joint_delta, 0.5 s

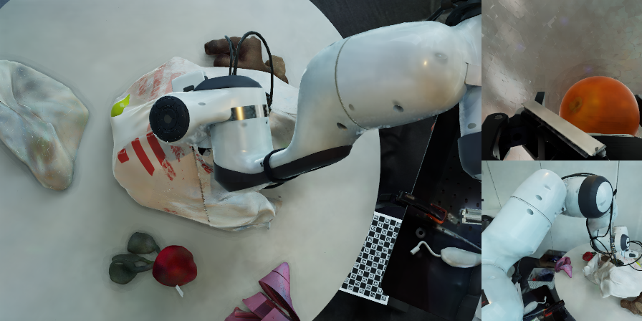R joints 19 50 -2 -93 -19 131 37, 611 131 37, -10 -31 -95, 10 94 -32, 88. Camera 472 361 1045, 7 -16 -98, -91 -41 0

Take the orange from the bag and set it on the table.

R501521496525511507485439
